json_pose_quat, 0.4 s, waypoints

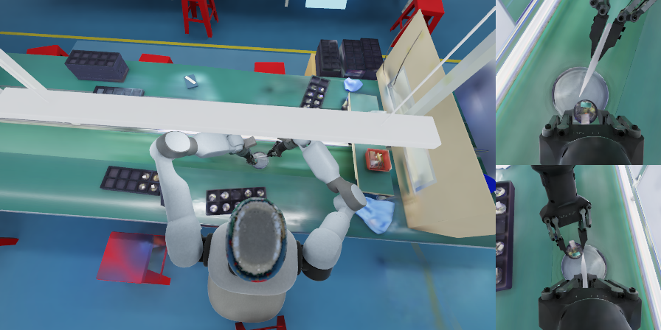R 550 -64 103, 3 49 -87, 100 -4 1, 9. L 534 15 44, 13 -35 -93, -93 -37 1, 41. Camera -34 18 1237, 41 2 -91, 8 -100 1
{"right": {"position": [0.550, -0.064, 0.103], "rotation": [0.169, -0.698, -0.670, -0.187], "gripper": 0.009}, "left": {"position": [0.534, 0.015, 0.044], "rotation": [0.111, 0.812, -0.552, 0.155], "gripper": 0.041}}

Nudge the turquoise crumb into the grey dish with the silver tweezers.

{"right": {"position": [0.552, -0.057, 0.102], "rotation": [0.165, -0.692, -0.681, -0.174], "gripper": 0.000}, "left": {"position": [0.546, 0.014, 0.040], "rotation": [0.110, 0.803, -0.564, 0.157], "gripper": 0.028}}
